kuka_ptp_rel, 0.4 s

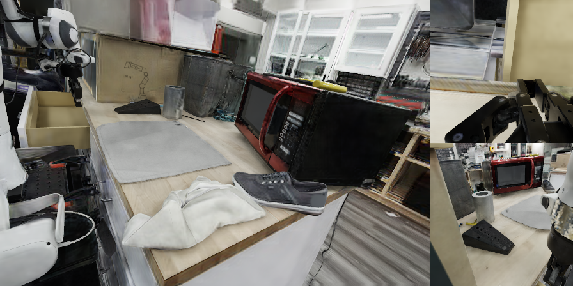R joints 17 -1 43 -149 -10 150 63, 237 382 33, 10 -1 -99, -7 100 -1, 15. Camera 134 -662 310, 61 70 -37, 78 -60 18

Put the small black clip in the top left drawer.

PTP_REL {A1 9.62, A2 12.95, A3 -8.25, A4 5.60, A5 -19.05, A6 2.12, A7 17.50}
GRIP(0.0)
